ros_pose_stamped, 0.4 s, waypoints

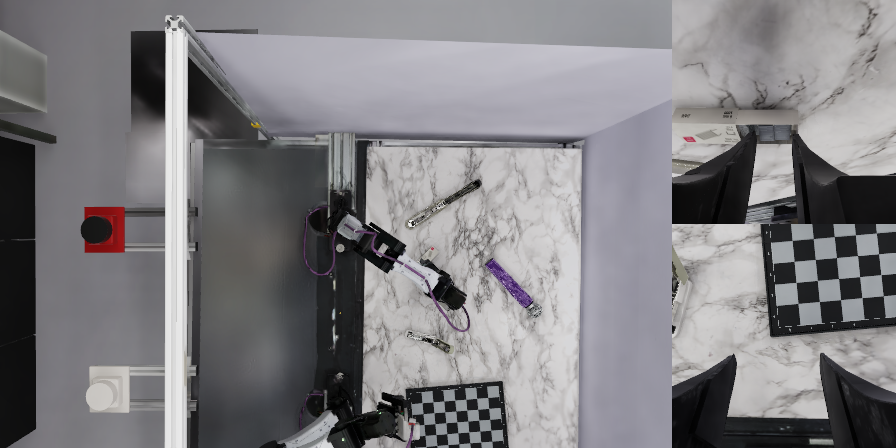R 195 -262 192, 79 1 -62, 2 -100 1, 67. L 266 148 29, 3 3 -100, -68 -73 -5, 29. Camera 52 286 1995, -3 0 -100, 100 1 -3
right_pose: {position: {x: 0.1953, y: -0.2616, z: 0.1918}, orientation: {x: 0.900, y: 0.011, z: 0.436, w: 0.000}}
right_gripper: {position: 0.0675}
left_pose: {position: {x: 0.2656, y: 0.1483, z: 0.0292}, orientation: {x: -0.929, y: 0.369, z: -0.010, w: 0.021}}
left_gripper: {position: 0.0290}

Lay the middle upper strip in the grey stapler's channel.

right_pose: {position: {x: 0.1955, y: -0.2618, z: 0.1921}, orientation: {x: 0.900, y: 0.011, z: 0.437, w: 0.001}}
right_gripper: {position: 0.0680}
left_pose: {position: {x: 0.2644, y: 0.1505, z: 0.0231}, orientation: {x: -0.929, y: 0.369, z: -0.005, w: 0.023}}
left_gripper: {position: 0.0281}
